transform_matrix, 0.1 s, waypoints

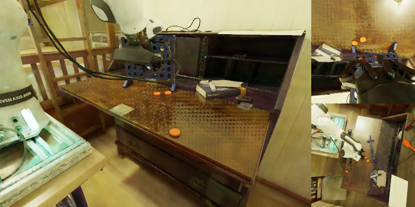R 438 -212 111, 58 18 -80, -27 96 2, 49. Camera -79 -630 269, 72 54 -43, 60 -80 -1
matrix: -0.771 -0.272 0.576 0.438 -0.206 0.962 0.179 -0.212 -0.603 0.019 -0.797 0.111; gripper: 0.049

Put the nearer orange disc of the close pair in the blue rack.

matrix: -0.671 -0.280 0.687 0.453 -0.213 0.960 0.183 -0.232 -0.711 -0.023 -0.703 0.085
